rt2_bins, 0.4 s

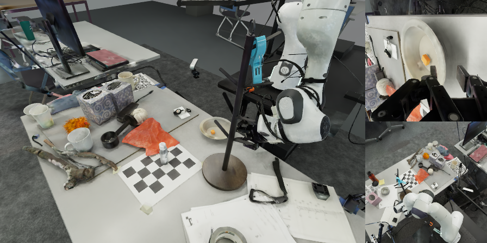R 476 14 53, 0 -79 -61, 9 61 -79, 34. Camera 1091 308 657, -55 -54 -64, -71 71 0

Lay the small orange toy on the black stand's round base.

0 97 92 144 206 79 109 147
